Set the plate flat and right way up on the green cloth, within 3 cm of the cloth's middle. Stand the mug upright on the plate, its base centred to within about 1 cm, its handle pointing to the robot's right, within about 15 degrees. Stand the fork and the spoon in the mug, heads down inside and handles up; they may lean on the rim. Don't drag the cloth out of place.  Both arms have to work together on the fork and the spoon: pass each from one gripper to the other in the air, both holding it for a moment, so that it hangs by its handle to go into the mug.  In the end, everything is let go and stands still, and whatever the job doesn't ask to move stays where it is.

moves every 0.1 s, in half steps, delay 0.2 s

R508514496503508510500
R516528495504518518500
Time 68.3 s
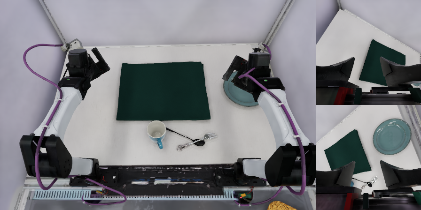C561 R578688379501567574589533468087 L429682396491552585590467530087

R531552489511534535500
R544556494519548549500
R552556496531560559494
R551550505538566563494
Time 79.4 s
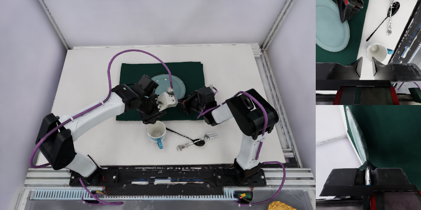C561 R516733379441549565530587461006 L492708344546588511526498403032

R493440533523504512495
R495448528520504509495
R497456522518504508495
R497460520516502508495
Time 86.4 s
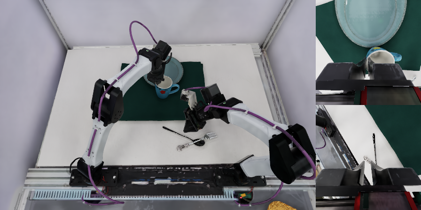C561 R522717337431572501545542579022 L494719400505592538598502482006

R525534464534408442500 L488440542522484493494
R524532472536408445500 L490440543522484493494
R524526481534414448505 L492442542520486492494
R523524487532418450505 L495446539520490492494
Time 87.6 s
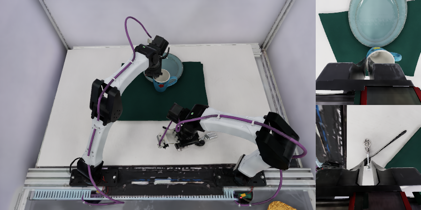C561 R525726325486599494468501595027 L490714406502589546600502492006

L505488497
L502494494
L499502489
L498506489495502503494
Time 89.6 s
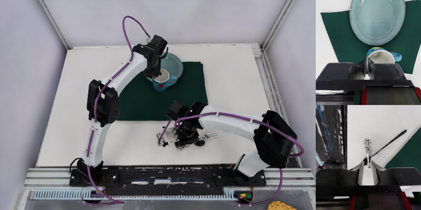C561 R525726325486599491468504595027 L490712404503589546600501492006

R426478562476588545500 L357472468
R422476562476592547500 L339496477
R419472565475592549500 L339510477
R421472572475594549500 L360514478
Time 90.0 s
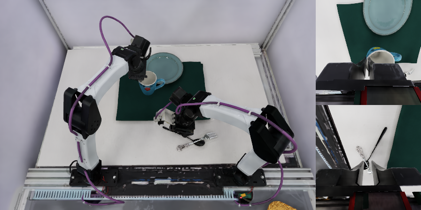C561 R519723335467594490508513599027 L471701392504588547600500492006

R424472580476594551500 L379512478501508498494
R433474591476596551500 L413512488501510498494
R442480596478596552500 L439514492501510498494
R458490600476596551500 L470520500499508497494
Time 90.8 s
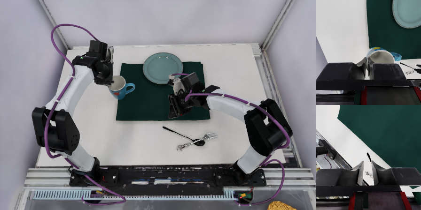C561 R509721357436575517571550550027 L441698385503588548600500493006

R507502635483598549500 L498526506
R517504643484600547500 L498522506
R526506648484602547500 L498516506
R530504648485602545500 L498514506
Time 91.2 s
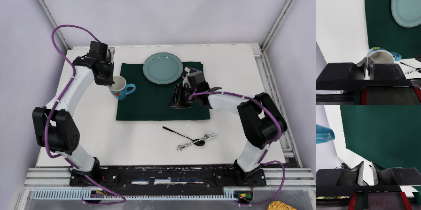C561 R509724370434567534574566514027 L442699385504588548600500491006

R535502647486600546500 L499514504
R532492637492592542500 L500514500
R526478634497584539500 L500512500
R521466613504568531500 L500510500
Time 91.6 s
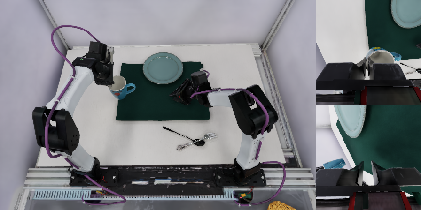C561 R514732387445564554556576467027 L442700386505587549600499491006

R519464593508554526500 L499506497
R516468565511538517500 L499502497
R513472549511526510500
R511474537513518506500
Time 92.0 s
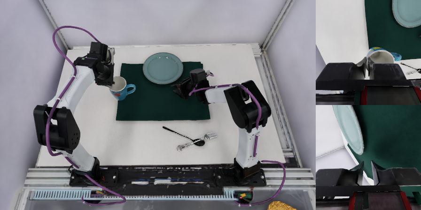C561 R516732399455561565535579449027 L442701386505588547600499491006

R507474534513514504500
R508476532514512503500
R508476532514512503500
R506478527514508503500
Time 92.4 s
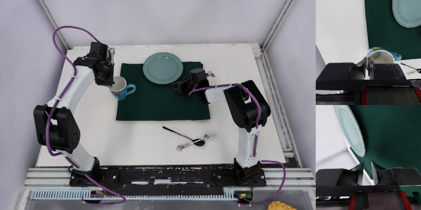C561 R517732400457561567530579447027 L442701386505588547600499491006

R504482520510506501500
R502490513506504502500
R501496504
hold
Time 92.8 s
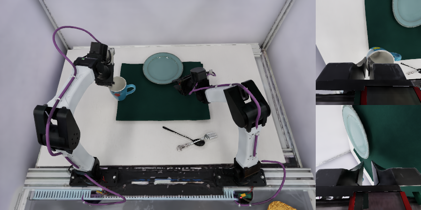C561 R517729404459557571527582450027 L442702386505588547600499491006

R499502497
R499504496
R499504496
R499504496
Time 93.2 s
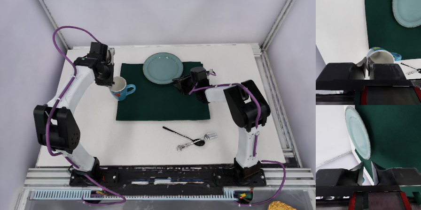C561 R517728405460556573526583451027 L442702386505588547600499491006

R499504496
R499504496
R499504496
R499504496
R496526505508498503500
R490546516515498507500
R483552532516498508500
R477544543516498508500
R472512552515498507500
R467490559513498504500
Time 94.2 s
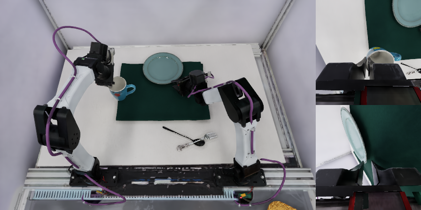C561 R516736408459553574525585453027 L442702386505588547600499491006

R476492538506498502500
R486492516
R493498502
R495502496
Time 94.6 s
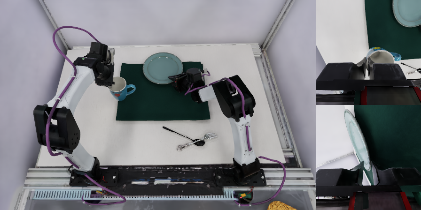C561 R513736416457547577522588458027 L442702386505588547600499491006

R495502496499498497472
R495502496499498497472
R494498498501498498483
R497500497501500498494
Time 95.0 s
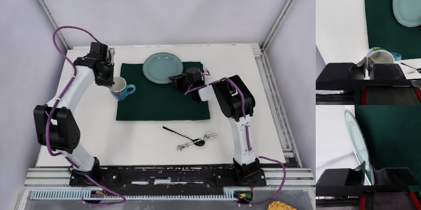C561 R513736416457547577522588458012 L442702386505588547600499491006

R499502497501500498494
R501502498501500498494
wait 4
R501470498504500501494
R501438498508500503494
R499402496513500504494
R500366494516500508494
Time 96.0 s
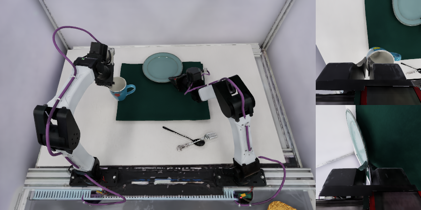C561 R512736416457547577522588458006 L442701386505588547600499491006

R499368472518498508495
R492366461523496514495
R484380429526492515495
R477392406528490518495
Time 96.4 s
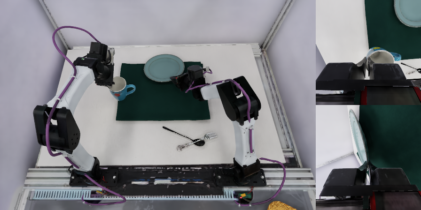C561 R514732414459550576524586456006 L442701386505588547600499491006

R473402387529488520495
R468408383531488521495
R470418407530490523495
R473430432530494525495
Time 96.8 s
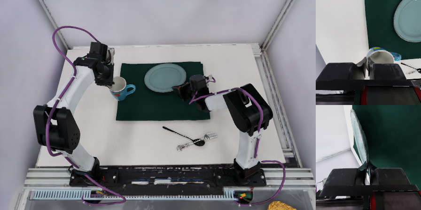C561 R516729394458553574528585455006 L442701386505588547600499491006

R477442473528496524495
R480456502528500524495
R482450515524500523495
R481448519524500523495
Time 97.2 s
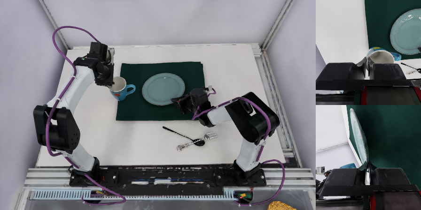C561 R514731380454551573530586459006 L442701386505588547600499491006

R483444518520500522495
R483442518520500522495
R483442518518500521495
R483442518518500521495
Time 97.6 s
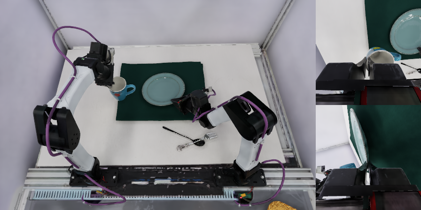C561 R514731380453549574529587461006 L442701386505588547600499491006

R483442518519500519495
R483444518519500519495
R485446518520500517495
R485448518518500515495
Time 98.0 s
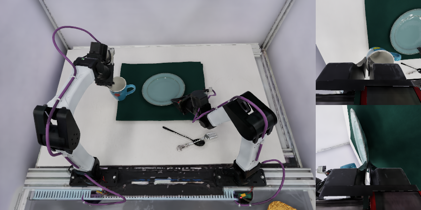C561 R514731380453548574527588460006 L442701386505588547600499491006

R487452514517500512495
R487460513516498510495
R490464511514498509495
R490468509513498506495
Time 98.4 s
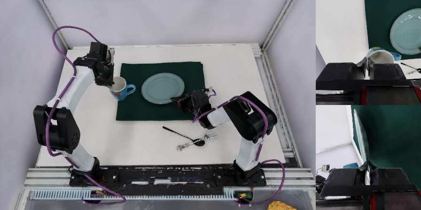C561 R513729381452544576524590462006 L442701386505588547600499491006

R494478506509498505495
R497488503
R497494501
hold
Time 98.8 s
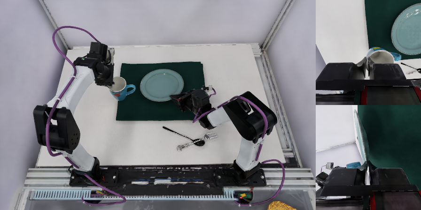C561 R512725383451539578521592467006 L442701386505588547600499491006

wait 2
R499520496
R499540491
R498556487
R501568484
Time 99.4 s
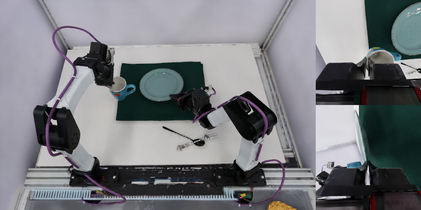C561 R512725383450537578520593469006 L442701386505588547600499491006

R502554488
R503528497
R504520499
R507524498
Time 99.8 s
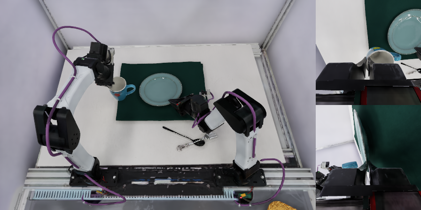C561 R511733381449538577521593469006 L442701386505588547600499491006

R507526498497504497514
R509526499497504497500
R510528497495504496509
R513550492486504491500
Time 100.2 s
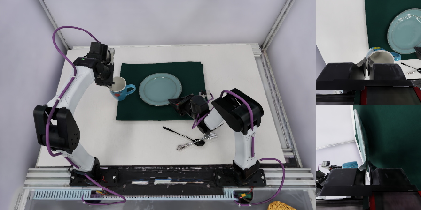C561 R510731382448533578518594472012 L442701386505588547600499491006

R515564486481504487504
R516572484478504484505
R516576484476504483500
R518578483476504483500
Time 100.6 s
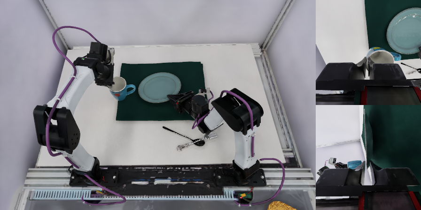C561 R509727383447526580514597478020 L442701386505588547600499491006

R516574484476504483500
R516562484477504486500
R515550486481504487500
R512538489485502489500
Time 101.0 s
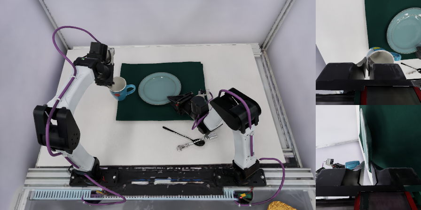C561 R509730382447529580516596476022 L442701386505588547600499491006

R510532489488502492500
R507522492491500495500
R504512493495500496500
R501506496
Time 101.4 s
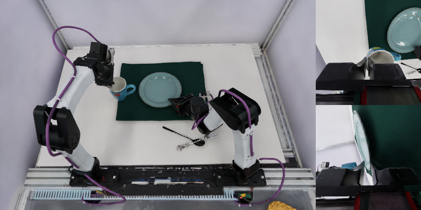C561 R511735381450536579520593470022 L442701386505588547600499491006

R501504498
R501504498
R501504498
R501504498
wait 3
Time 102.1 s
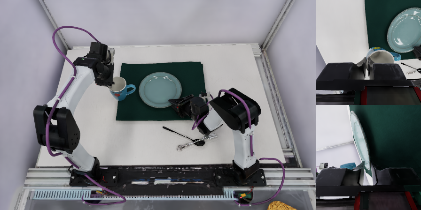C561 R511736381450538578520593468022 L442701386505588547600499491006

hold
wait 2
R512492477 L526500511
R526488454 L552500520
R532482437503496499500 L593500538
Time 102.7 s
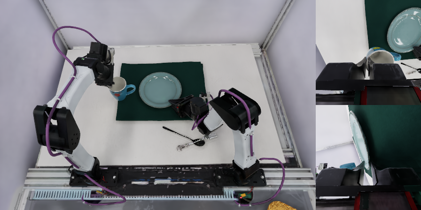C561 R512736380450539578521592467022 L442701386505588547600499491006

R526470441509492499500 L631500555
R505460442518472489500 L653504567
R487458439525454481500 L652510562498492499494
R469456428532432469500 L641516556497490501494
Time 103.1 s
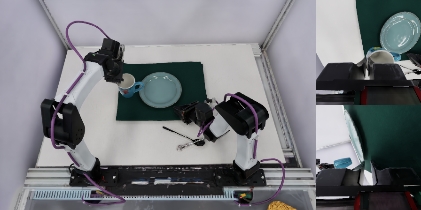C561 R517737370451542576524591465022 L455700391506588548599499488006

R462466418533420458500 L631520551497488501494
R463480405532412450500 L609534541497488503494
R463494397529408445500 L590548533497488503494
R465502397526406441500 L561554519496488505494
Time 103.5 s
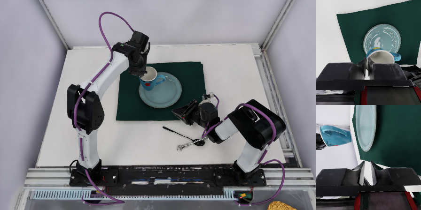C561 R515728364438537569538591485022 L476701400508588548599498486006

R468500402528404442500 L542550514498490506494
R478502410528406442500 L524532510501492504494
R488506409526406441500 L516512510503492503494
R502512414526406441500 L513500511506494502494
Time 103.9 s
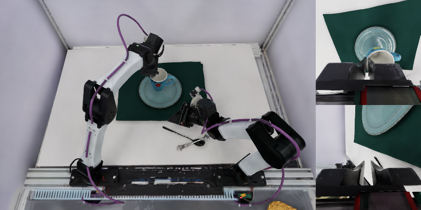C561 R508723350423546544560577524022 L488709403506589545599499489006

R511514417526406441500 L513498511506494500494
R524514424526406443500 L514502509
R531514428526406443500 L515502507
R541516436526406443500 L515502507
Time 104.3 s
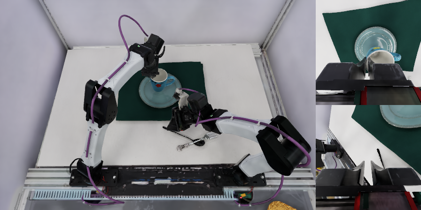C561 R506721341424563519559553560022 L488710403505589546600500490006

R547522442526406443500 L512502508
R559532450524406441500 L506504506
R569534458525408439500 L500504506
R573532466527410439505 L497502503
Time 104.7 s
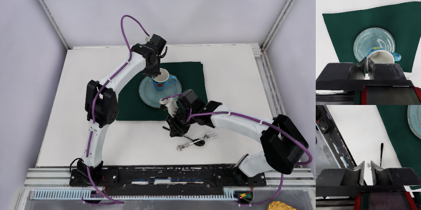C561 R507720334435576502540532586022 L489710403504588547600500491006

R574526470529410440505
R570524475526416443500
R566520480524422447500
R556514490519438458500
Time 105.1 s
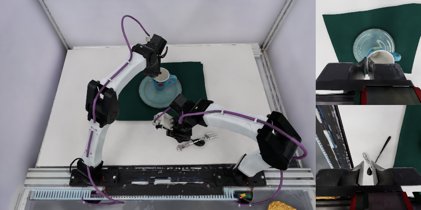C561 R515723327462592491500510599026 L490710404504588548600500492006

R546510495514452465500 L496502499
R532506500508472475500 L496502499
R521504501502484482500 L496502499
R513504500499492489500 L497502497
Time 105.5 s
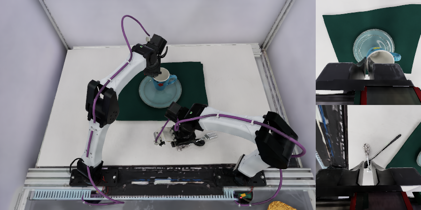C561 R521725325481598493471502596026 L490710405504588548600500492006

R509504499497496490500 L496502499
R507502498496496492500 L496502499
R507502498496498492500 L496502499
R505502497496498494500
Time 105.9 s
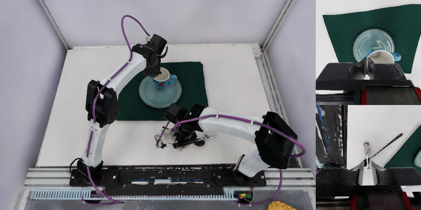C561 R522725325485599494467501595026 L490710405504588548600500492006

hold
hold
hold
hold
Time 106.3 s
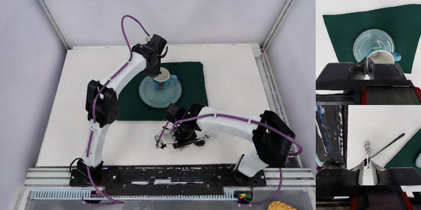C561 R523726325487599493466503594026 L490710404504588548600500492006

hold
hold
R504520501504500487500 L497520495501508496494
R511540504510500472500 L496542494503512491494
R516562503513500462500 L496546494504512489494
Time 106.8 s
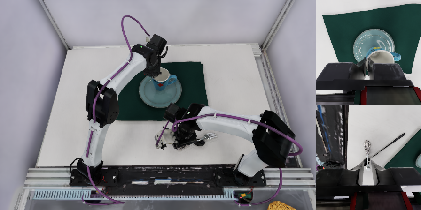C561 R523726325488599492466503594026 L490711404504588548600500492006

R520572505515502461500 L504514508511510485494
R514566509515504475500 L515502511509508486494
R507560511514506490500 L515500511507506492494
R503540510511506499500 L514500509504504493494
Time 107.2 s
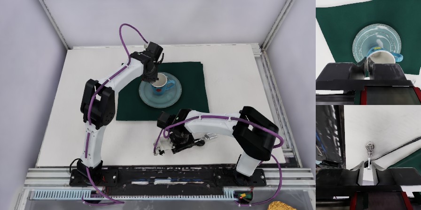C561 R525735324507600494464508593026 L487718402507588547599498489006

R505526504508506501500 L509502505504504495494
R506516502506504500500 L509502505
R507512498504504499500 L508502503
R510512495 L506502502
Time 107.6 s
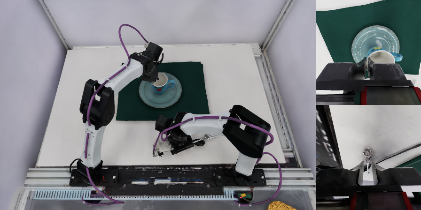C561 R525740325508600497465505593026 L488718403509587549599497487006

R513512494 L504502501
R510510495501502496474
R505506497501502498474
R500502500502502501484
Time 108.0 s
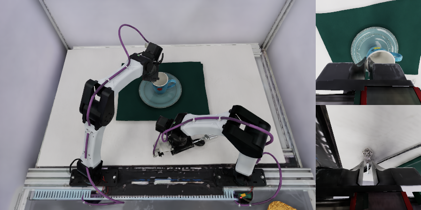C561 R526741325509600499466504594021 L489718404511586550599496486006

R501502498500500500487 L499502497
R501502498500500500487 L499502497
R501502498500500500487 L499502497
L499502497
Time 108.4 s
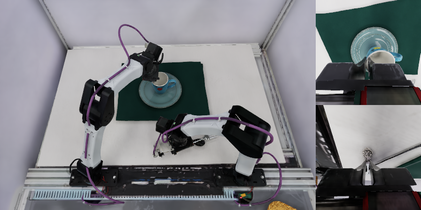C561 R526741325509600499466504594013 L489718404511586550599495486006

L499502497
hold
hold
L499502497
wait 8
R502468501 L499502497497500501522
R502434501 L499502497497500501522
R498398506501502504490 L498476489497500501520
R492362512502504511490 L492448480
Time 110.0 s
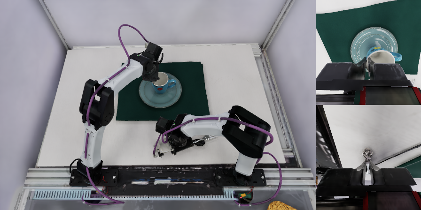C561 R526741325510600500466503594013 L489718404512586550599495486017

R478344535508516532490 L489418469502500501500
R478344547509526547490 L491384465507502498500
R478356566510538565490 L493352453524512491500
R469364578512544576490 L497336442537522485500
